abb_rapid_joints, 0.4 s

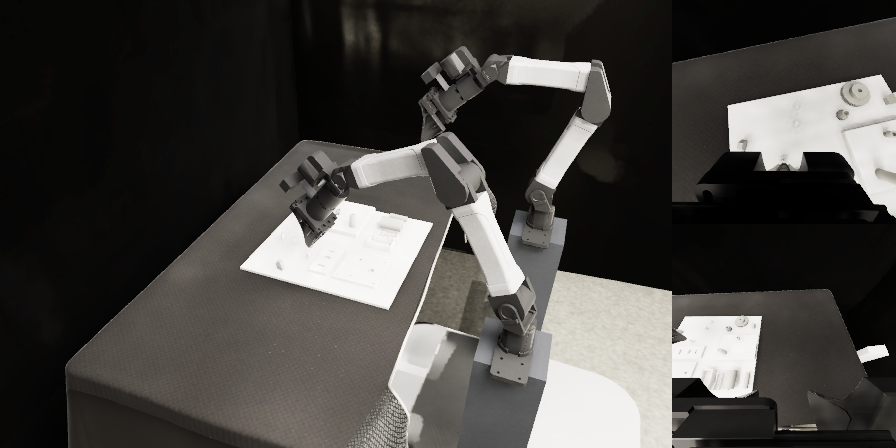R joints 0 72 71 -42 0 1, 331 -251 218, 73 0 -68, -1 -100 -1, 74. L joints -12 123 97 -27 1 1, 511 141 56, 59 -14 -80, -22 -97 0, 12. Camera 22 1153 819, 33 -78 -53, -92 -39 0
T_ROB_R: MoveAbsJ [-0.2,71.7,70.8,-42.2,-0.4,0.7], vmax, fine, tool0;
T_ROB_R: g_MoveTo 74.0;
T_ROB_L: MoveAbsJ [-11.8,122.9,96.7,-26.6,0.7,0.7], vmax, fine, tool0;
T_ROB_L: g_MoveTo 11.5;

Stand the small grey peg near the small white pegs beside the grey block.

T_ROB_L: MoveAbsJ [-11.9,123.6,96.2,-25.9,0.3,0.2], vmax, fine, tool0;
T_ROB_L: g_MoveTo 0.6;
